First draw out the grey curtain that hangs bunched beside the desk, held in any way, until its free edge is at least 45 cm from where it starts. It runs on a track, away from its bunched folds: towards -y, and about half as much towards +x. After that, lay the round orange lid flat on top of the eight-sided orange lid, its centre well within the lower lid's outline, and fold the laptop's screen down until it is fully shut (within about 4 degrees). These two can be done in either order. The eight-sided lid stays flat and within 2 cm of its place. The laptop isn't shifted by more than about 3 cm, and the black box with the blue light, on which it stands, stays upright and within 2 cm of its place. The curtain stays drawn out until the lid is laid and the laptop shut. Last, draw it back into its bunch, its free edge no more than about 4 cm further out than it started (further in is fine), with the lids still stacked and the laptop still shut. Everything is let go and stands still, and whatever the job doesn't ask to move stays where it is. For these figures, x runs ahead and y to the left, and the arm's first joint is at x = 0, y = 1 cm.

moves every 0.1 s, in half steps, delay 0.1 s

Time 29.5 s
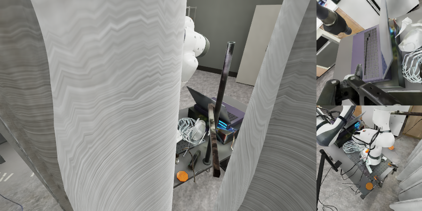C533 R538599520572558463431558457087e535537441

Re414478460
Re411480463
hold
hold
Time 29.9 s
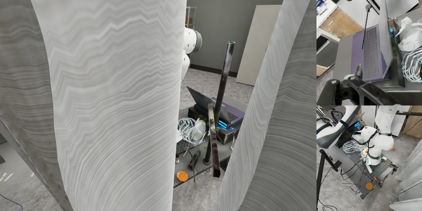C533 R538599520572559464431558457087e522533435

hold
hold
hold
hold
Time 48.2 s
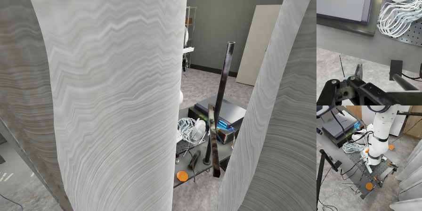C533 R543613550521595476427499431087e507531450

R324432449501488502500
R325440442502488499500
R327456428502488499500
R330468416502488499500
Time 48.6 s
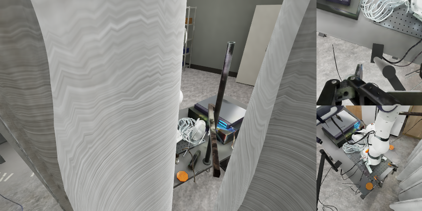C533 R518606548519596478431498428087e505530444

R337486401502488499500
R342500390504490498500
R353516380504490498500
R359526375505490497500
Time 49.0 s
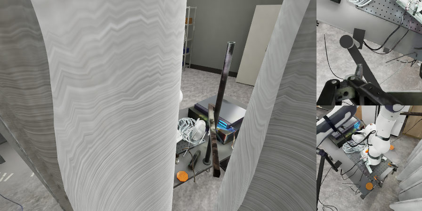C533 R485605540518596480436496423087e503531438

R373546370505488497500
R383560372508488498500
R401582370510488497500
R419598368511488499500
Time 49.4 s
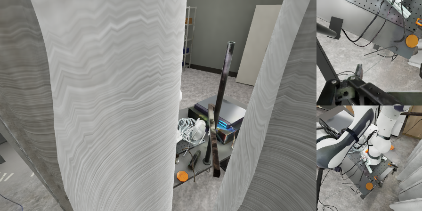C533 R460612524518597481440495420087e503532431

R442616366511488499500
R462628367513488498500
R482638371513488498500
R494644376513488500500e543522433
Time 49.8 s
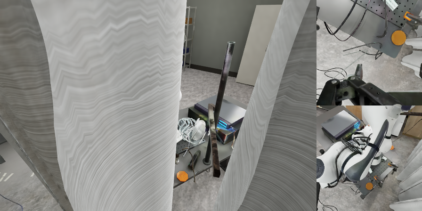C533 R445630506517597483445495417087e504533426

R505650386513490500500e536516451
R510656397513490498500
R517654416513492498500
R520652430510492497500
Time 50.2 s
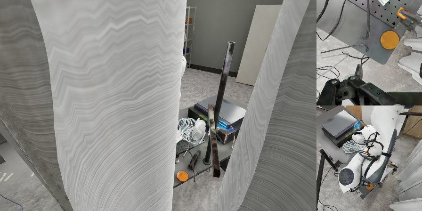C533 R440653490515598487449496414087e506533424

R521648447507494497500
R520644459503494496500
R521622470500496496500
R519602475499496494500
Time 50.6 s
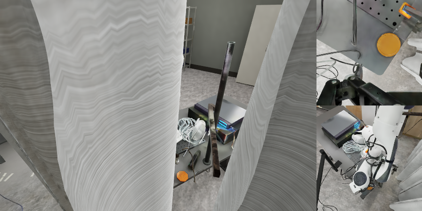C533 R440674482515599491450499413087e500532430

R517564485499496494500
R518532496502494495500
R520510504505494496500
R520496510506492495500
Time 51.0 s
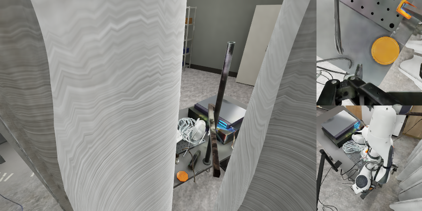C533 R440686479515598487449496414087e492531442

R520492510507492497500
R520492510506492495500
R520492508506494495500
R519490507507496497500
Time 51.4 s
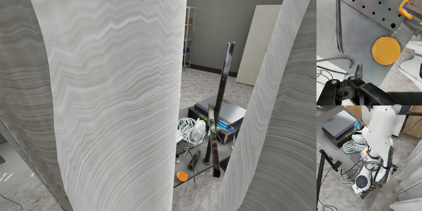C533 R441686479515598488450497413087e491531442

R515492504505498497500
R516492501
R513494498
R508498498
